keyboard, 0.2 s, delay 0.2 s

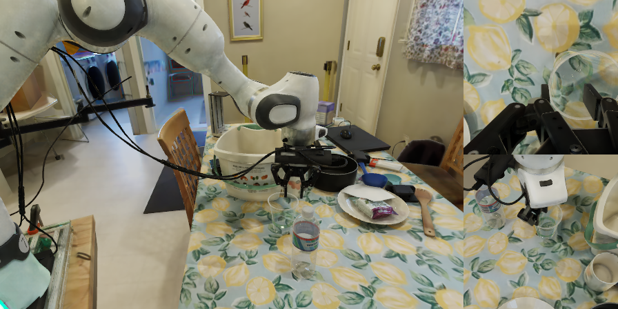R 156 459 669, -2 100 0, -99 -2 15, 37. Camera 600, -3 43 90, 100 6 0

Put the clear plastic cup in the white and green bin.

> a6 w2
